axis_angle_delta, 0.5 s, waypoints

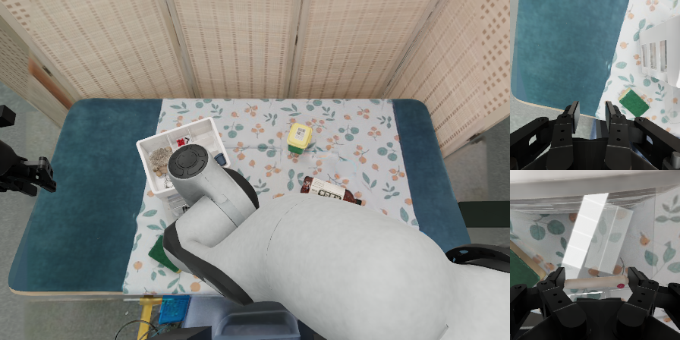R 376 79 146, 3 0 -100, 27 -96 1, 73. L 390 415 356, 0 0 -100, 17 -99 0, 32. Camera 151 -25 872, 43 -1 -90, -6 -100 -1

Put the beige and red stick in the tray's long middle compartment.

right position: 0.7 0.2 3.5; rotation: 0.19 0.96 0.21 0.3; gripper: 3.3
left gripper: 3.2
